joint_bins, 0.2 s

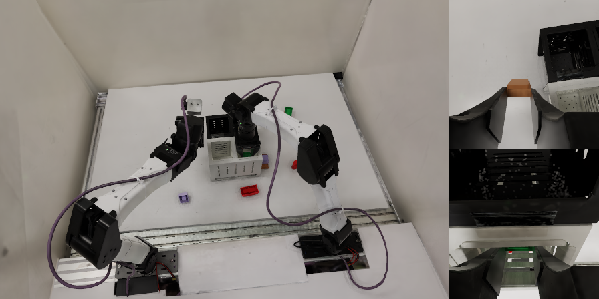R joints 35 124 111 -73 5 35, 330 -64 101, 11 -2 -99, 0 -100 2, 31. L joints -37 80 61 -12 -29 -12, 367 122 210, 89 -6 -46, -11 -99 -7, 31. Camera -184 49 966, 53 -3 -85, -10 -100 -2

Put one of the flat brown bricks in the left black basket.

128 128 128 128 128 127 61 128 128 128 128 128 128 59
